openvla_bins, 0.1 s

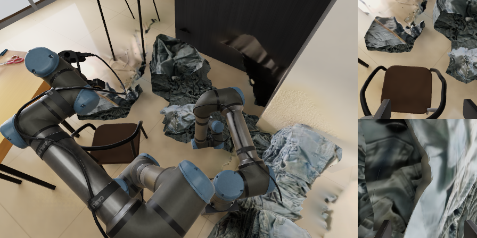R 209 8 1561, -18 -15 97, -20 -96 -19, 88. L -363 -121 791, -5 6 100, 99 -10 5, 87. Camera 1578, -1 -52 -85

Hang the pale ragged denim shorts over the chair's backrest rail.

128 128 129 128 128 128 255 128 128 128 128 128 128 254
